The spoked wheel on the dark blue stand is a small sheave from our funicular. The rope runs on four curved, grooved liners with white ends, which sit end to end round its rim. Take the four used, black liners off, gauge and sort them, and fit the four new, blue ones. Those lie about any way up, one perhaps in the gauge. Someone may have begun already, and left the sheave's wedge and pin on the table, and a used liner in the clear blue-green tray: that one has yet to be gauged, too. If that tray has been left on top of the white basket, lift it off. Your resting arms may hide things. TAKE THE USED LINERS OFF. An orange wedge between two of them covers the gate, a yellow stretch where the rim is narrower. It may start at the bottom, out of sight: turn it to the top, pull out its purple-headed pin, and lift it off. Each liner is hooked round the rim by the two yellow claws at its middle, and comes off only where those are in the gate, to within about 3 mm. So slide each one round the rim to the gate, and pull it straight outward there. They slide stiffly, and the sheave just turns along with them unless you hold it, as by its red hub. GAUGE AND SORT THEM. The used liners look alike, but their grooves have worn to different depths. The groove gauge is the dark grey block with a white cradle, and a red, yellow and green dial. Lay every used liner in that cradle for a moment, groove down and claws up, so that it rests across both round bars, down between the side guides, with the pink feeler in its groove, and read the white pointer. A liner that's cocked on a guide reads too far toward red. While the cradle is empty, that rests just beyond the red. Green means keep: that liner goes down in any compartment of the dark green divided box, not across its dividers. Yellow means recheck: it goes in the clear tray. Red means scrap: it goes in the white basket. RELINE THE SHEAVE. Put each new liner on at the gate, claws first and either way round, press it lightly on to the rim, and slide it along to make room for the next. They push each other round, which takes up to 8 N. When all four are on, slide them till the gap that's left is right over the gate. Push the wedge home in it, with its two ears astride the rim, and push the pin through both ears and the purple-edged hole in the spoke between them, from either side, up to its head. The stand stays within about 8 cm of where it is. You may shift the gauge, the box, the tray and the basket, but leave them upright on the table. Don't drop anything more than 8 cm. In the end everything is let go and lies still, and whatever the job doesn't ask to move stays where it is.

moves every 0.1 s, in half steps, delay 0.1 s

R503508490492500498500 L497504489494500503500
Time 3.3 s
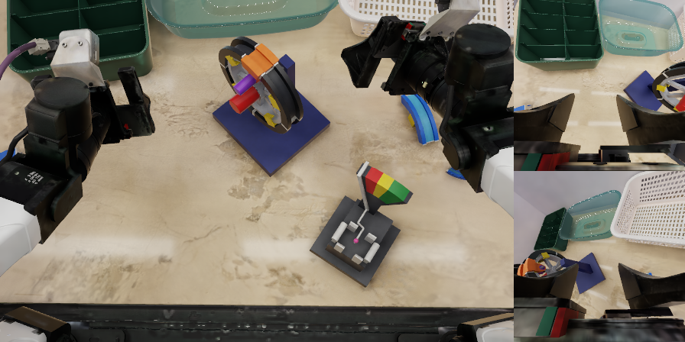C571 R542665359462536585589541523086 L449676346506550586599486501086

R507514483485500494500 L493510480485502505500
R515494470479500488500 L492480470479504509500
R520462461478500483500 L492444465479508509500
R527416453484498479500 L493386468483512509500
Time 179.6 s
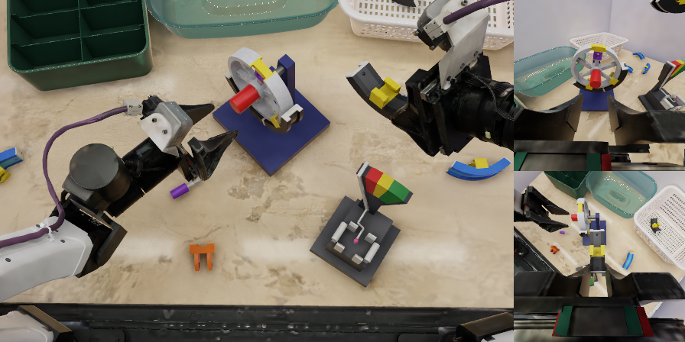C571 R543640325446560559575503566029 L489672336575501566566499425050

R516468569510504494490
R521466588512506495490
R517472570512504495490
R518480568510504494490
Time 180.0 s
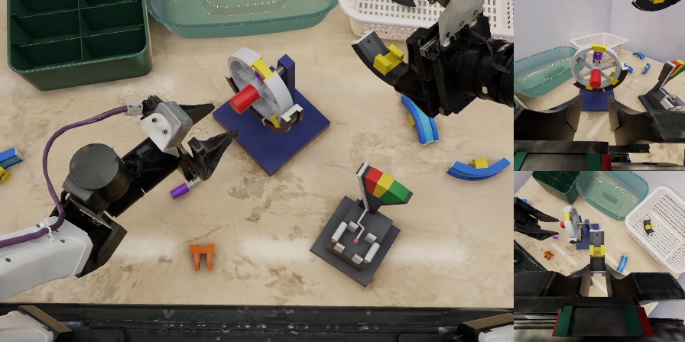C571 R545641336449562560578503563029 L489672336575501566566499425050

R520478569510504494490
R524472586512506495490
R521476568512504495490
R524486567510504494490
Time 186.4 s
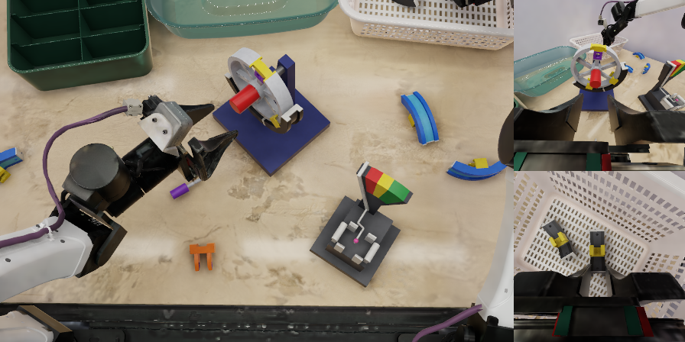C571 R593701412475570567593498536029 L489672336575501566566499425050

R500504500
R500504500
R500504500
R498504499
hold
R498504499
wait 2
R499510497497500501490
R499514495
R498520492495498501490
R498522492
R499514495
R496512495
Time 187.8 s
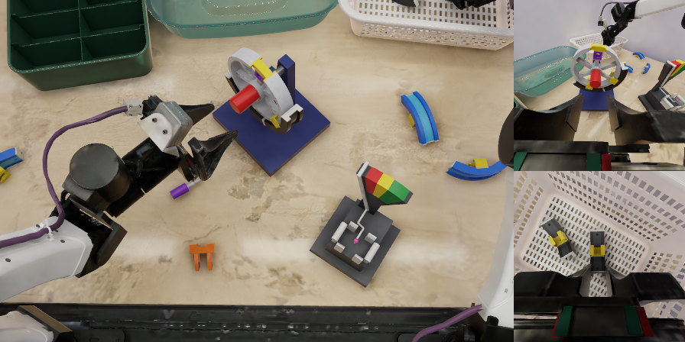C571 R592702412475570567593499536030 L489672336575501566566499425050

R496512495
R496512495
R499512495
R499512495
R498512496
R496512495
R496512495
R498512496
R498512496
R498510496
R499510497
R498508499
R500508500
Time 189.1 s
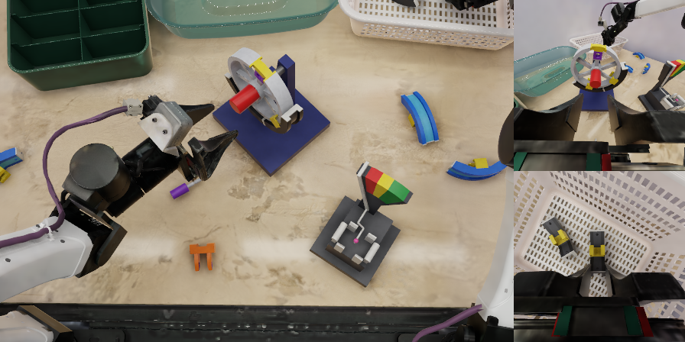C571 R592702412474570566593499537030 L489672336575501566566499425050

R500508500
R500508500
R500508500
R500506500
R502504501
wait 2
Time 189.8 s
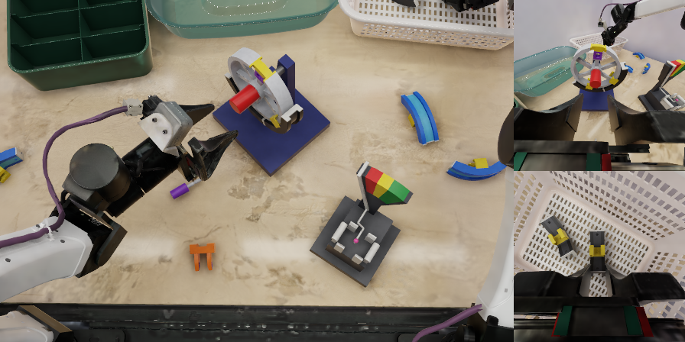C571 R592704411474571566593500537030 L489672336575501566566499425050

R502496501
R501494503
R499494502
R499494502502500501519
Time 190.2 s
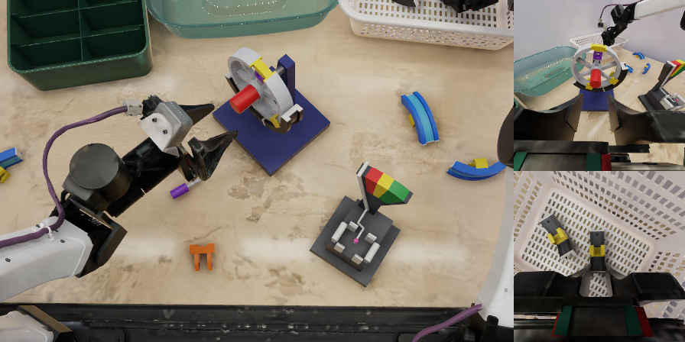C571 R592704411474571565593500537030 L489672336575501566566499425050

R502494501502502501519
R502494501502502501517
R499494502
R499494502
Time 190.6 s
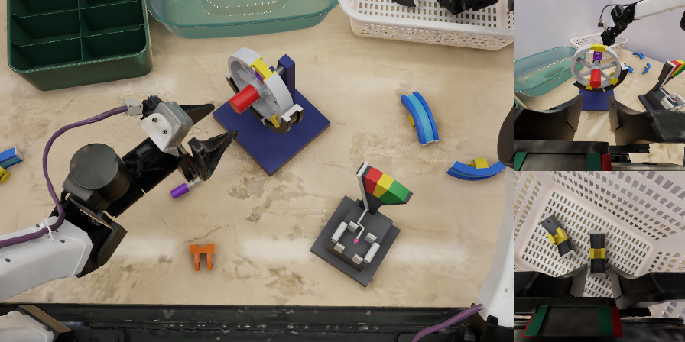C571 R592704411474571565593500537048 L489672336575501566566499425050

R499494502
R502496501
R502496501
hold
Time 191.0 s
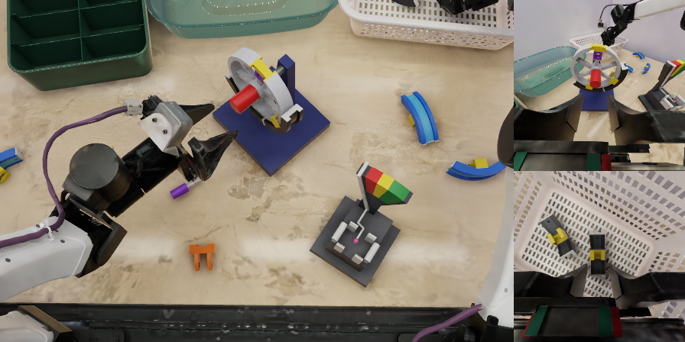C571 R592704411474571565593500537048 L489672336575501566566499425050

R498496492497500501500
R497494485492500502500
R498472483492500502500
R497450482490500501500
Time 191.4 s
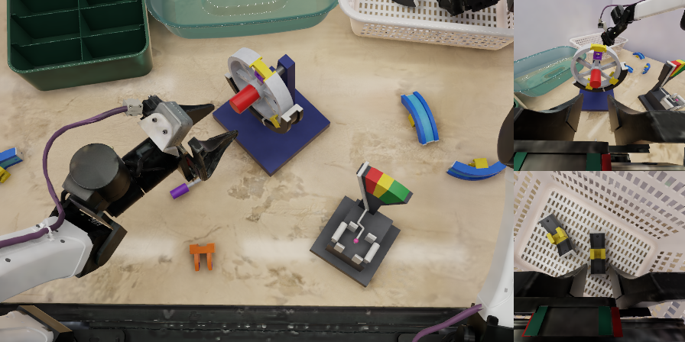C571 R592705411474572565593501537048 L489672336575501566566499425050

R498426492497500501500
R499418502502502501500
R487440490
R474454478490502501500
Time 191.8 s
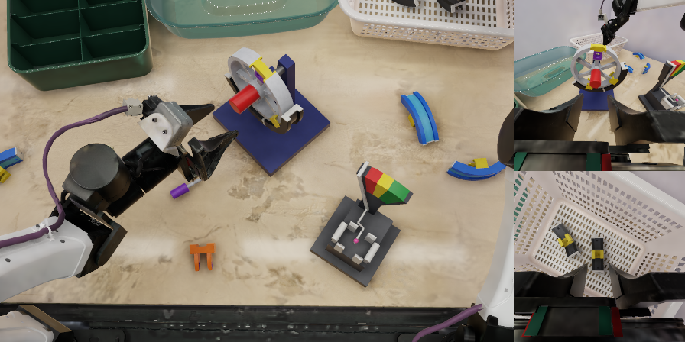C571 R592694412474570567593499537048 L489672336575501566566499425050

R448450463486502501500
R427420455487500499500
R406390450492498498500
R396362444
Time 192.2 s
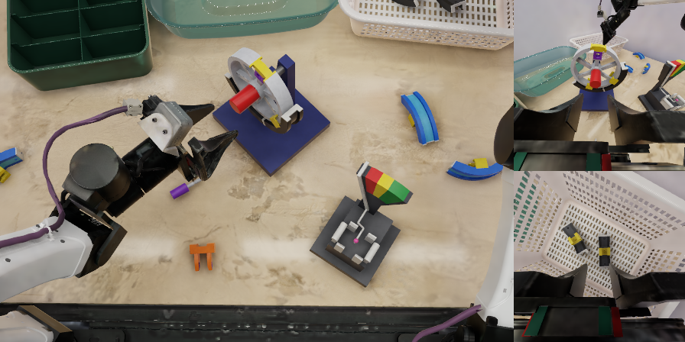C571 R588691409473573563593503536048 L489672336575501566566499425050

R431376455
R437376452503500495500
R440394444
R425406434496500495500
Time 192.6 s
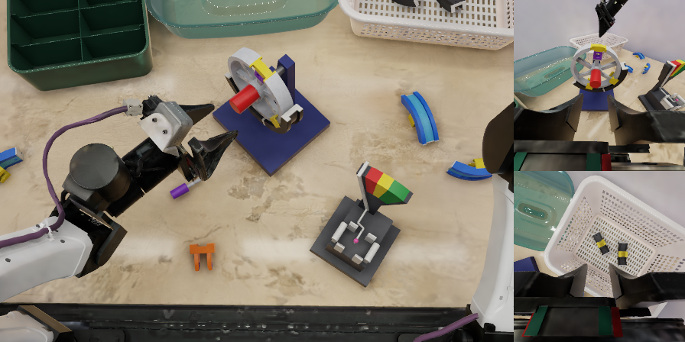C571 R571673404470572563591503541048 L489672336575501566566499425050

R412400424497498494500
R409400422499494495500
R420412423499496495500
R437432429499498495500
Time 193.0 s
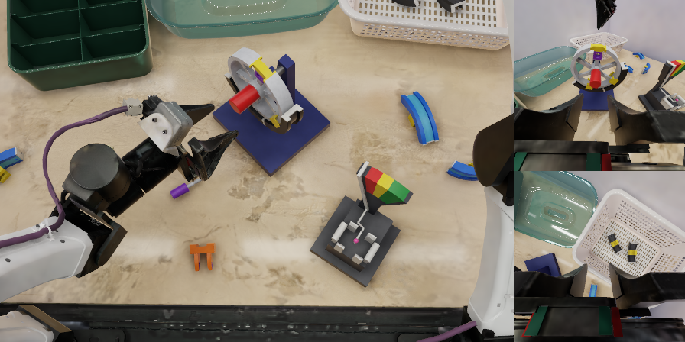C571 R559662397468572562590502543048 L489672336575501566566499425050

R468462447497502494500
R468472447494502494500
R460470445497500494500
R447466435497498494500
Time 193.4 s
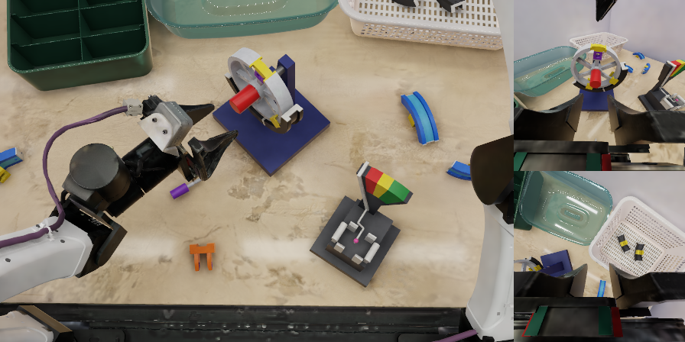C571 R549653389466571561588502547048 L489672336575501566566499425050

R459468444497498494500
R457458443501498494500
R461464440500498496500
R455470430499498495500
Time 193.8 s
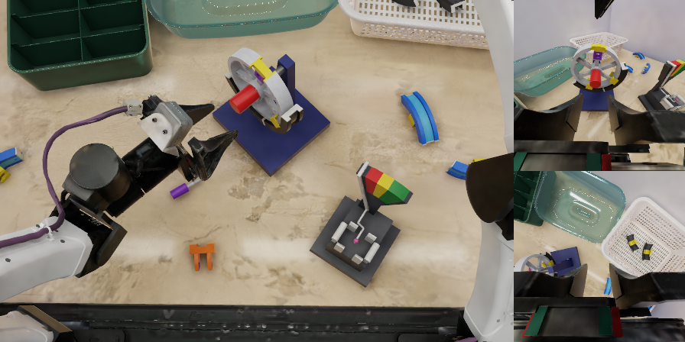C571 R540650382464572559586502550048 L489672336575501566566499425050

R461472443
R459472444503498495500
R461478440503498495500
R456486433501498494500
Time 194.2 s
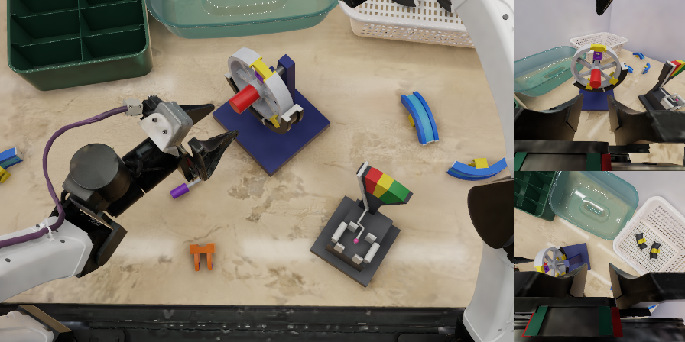C571 R532647372462573556584503554048 L489672336575501566566499425050

R464480451503498495500
R461474452506498497500
R462478450506498497500
R457486438505498496500
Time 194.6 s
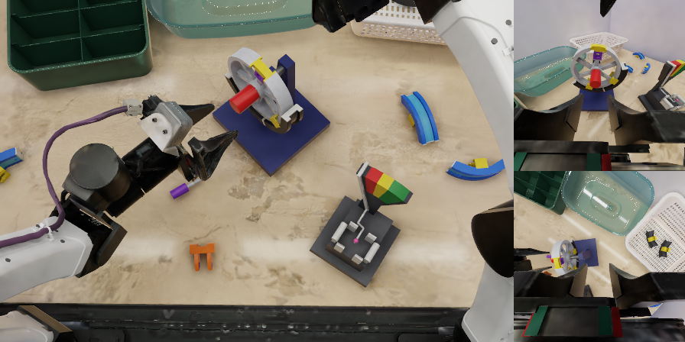C571 R524647363460575553582503557048 L489672336575501566566499425050

R464482451506498497500
R464480451506498497500
R469482457506500497500
R469488454505500496500
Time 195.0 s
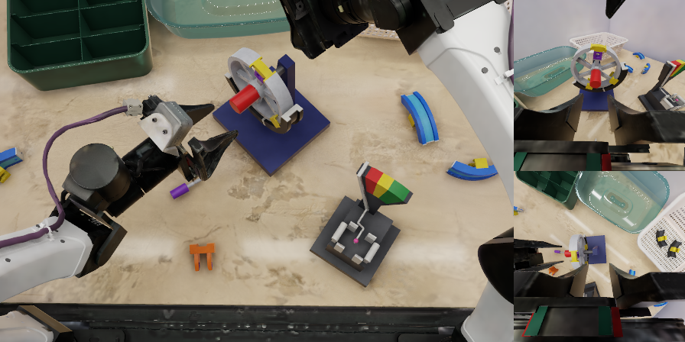C571 R517646354458575551579503561048 L489672336575501566566499425050

R468488456505498496500
R474488464506498497500
R485488475506500497500
R490490481506500497500
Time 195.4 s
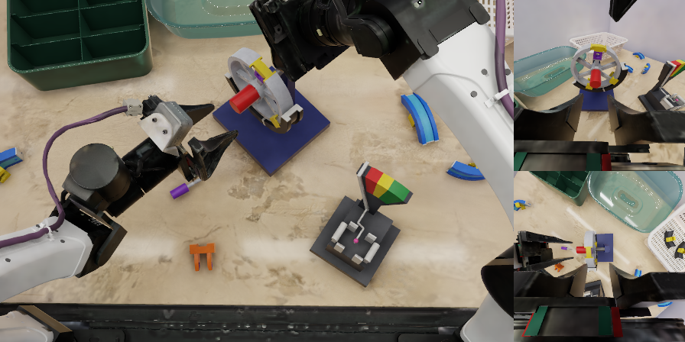C571 R511646347456576548576503564048 L489672336575501566566499425050

R493488484506502497500
R495490485506502497500
R496488486506500497500
R495488488506500497500
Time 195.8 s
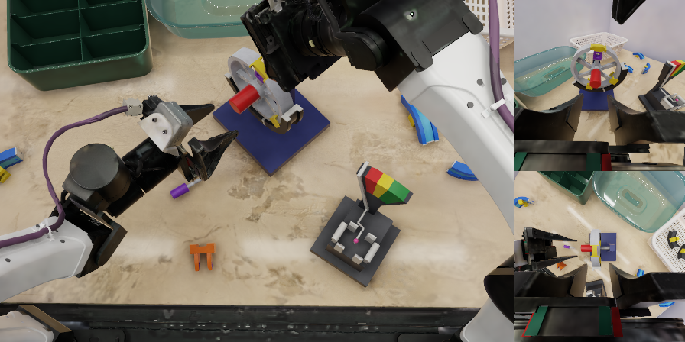C571 R508646344455576547575503566048 L489672336575501566566499425050

R495488488506500497500
R496490491506502497500
R501490494506502497500
R505488499506504497500
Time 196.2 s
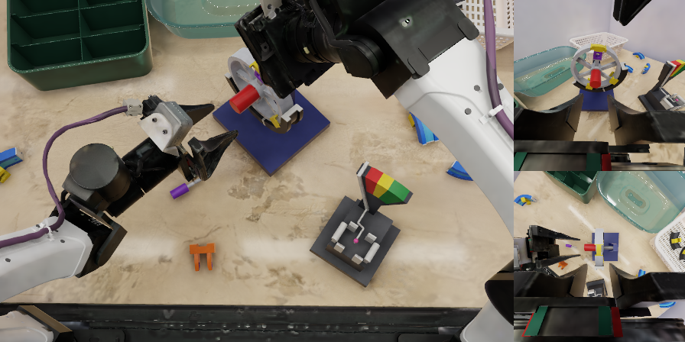C571 R507646342454576547574503567048 L489672336575501566566499425050

R506488501506504497500
R506488501506504497500
R506488501506504497500
R506488501506504497500
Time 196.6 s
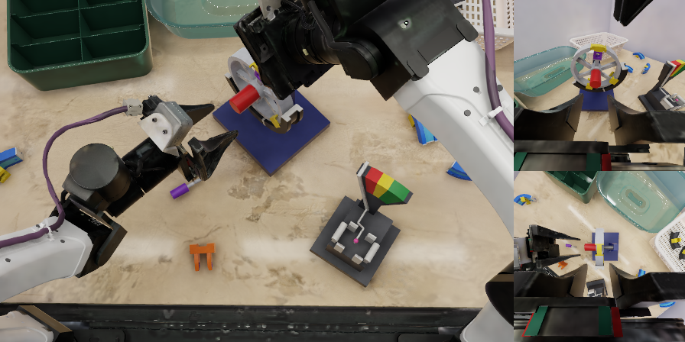C571 R507646341455576547574502567048 L489672336575501566566499425050

R504490500
R502494501
hold
hold
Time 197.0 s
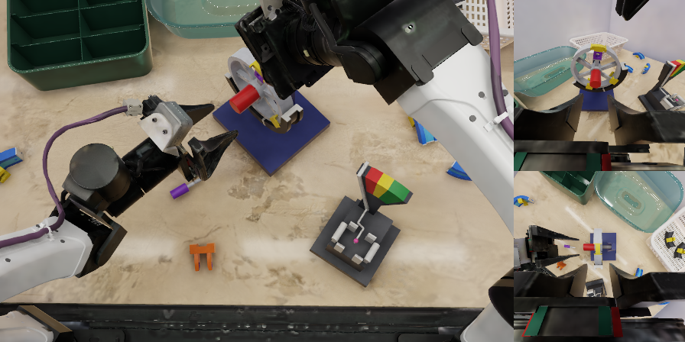C571 R507644341457575550575500566048 L489672336575501566566499425050

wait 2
L500500504505498503500
L500498507510496506500
L512498516515496511500
L521498524518496513500
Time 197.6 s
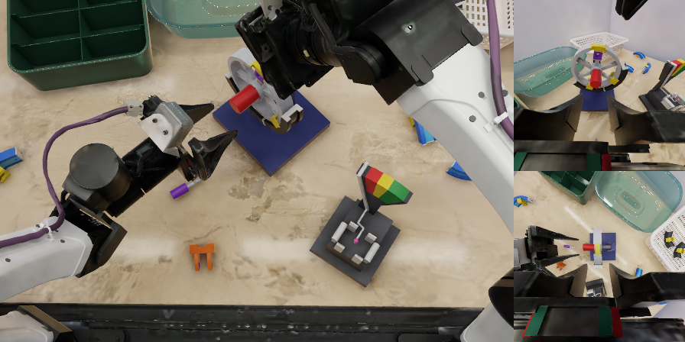C571 R508644341457575550575499566048 L489672336575501566566501425050

L533498531515498511500
L533500531511498509500
L530498529509498505500
L525500521505498503500
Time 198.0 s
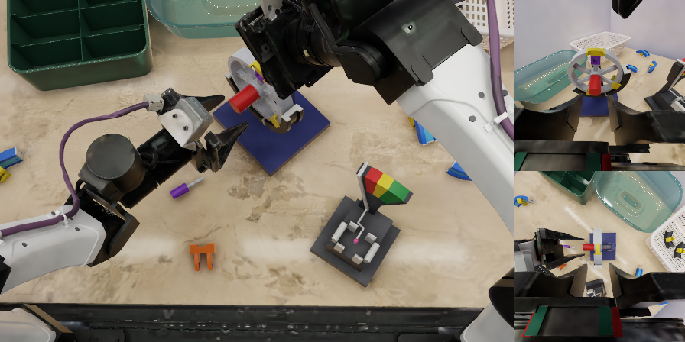C571 R508644341457575550575499566048 L494672340575501566565508425050

L520502518
L517500514
L517500514
L519502515
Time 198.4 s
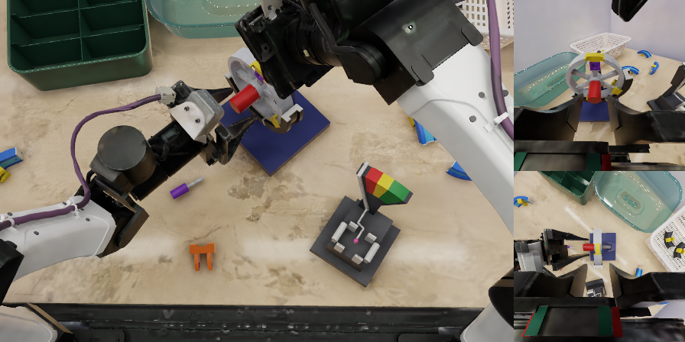C571 R508644342457575550575499566048 L496672342575501566565509425050

L514506512
L512506511
L509506508
L509504508
